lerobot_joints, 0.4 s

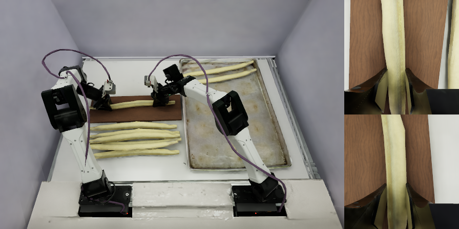R joints 35 147 122 -25 -42 -37, 433 128 35, 0 82 -58, 100 -2 -3, 28. L joints 17 134 107 -77 44 104, 412 339 36, 3 -71 -71, -99 -12 9, 27. Camera -109 45 859, 50 -1 -87, -1 -100 1
{"right_j1.pos": 35.2, "right_j2.pos": 146.8, "right_j3.pos": 121.5, "right_j4.pos": -25.1, "right_j5.pos": -41.6, "right_j6.pos": -37.3, "right_grip.pos": 33, "left_j1.pos": 17.0, "left_j2.pos": 134.3, "left_j3.pos": 107.5, "left_j4.pos": -77.5, "left_j5.pos": 43.5, "left_j6.pos": 104.1, "left_grip.pos": 31}

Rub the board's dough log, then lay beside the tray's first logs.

{"right_j1.pos": 34.9, "right_j2.pos": 147.0, "right_j3.pos": 121.7, "right_j4.pos": -24.9, "right_j5.pos": -39.4, "right_j6.pos": -38.1, "right_grip.pos": 15, "left_j1.pos": 16.0, "left_j2.pos": 134.9, "left_j3.pos": 109.0, "left_j4.pos": -73.7, "left_j5.pos": 42.6, "left_j6.pos": 103.7, "left_grip.pos": 15}
